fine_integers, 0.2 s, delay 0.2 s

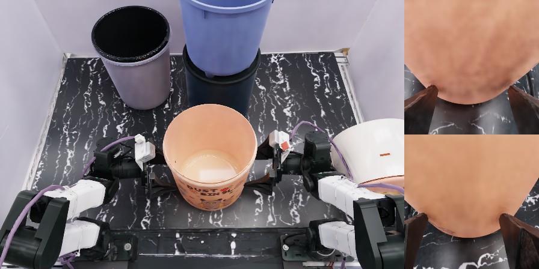R 196 -117 123, 11 99 -13, 99 -12 -11, 87. L 188 105 111, 12 -98 -14, -98 -14 16, 86. Camera -182 14 958, 51 0 -86, 1 -100 0
19603,-11717,12289,-14376,-11538,-11470,8692,18821,10451,11106,14769,-11080,11161,8579

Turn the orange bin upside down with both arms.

18337,-10618,18006,-14482,-9280,-8946,8606,18345,10257,17942,14370,-9093,8948,8579
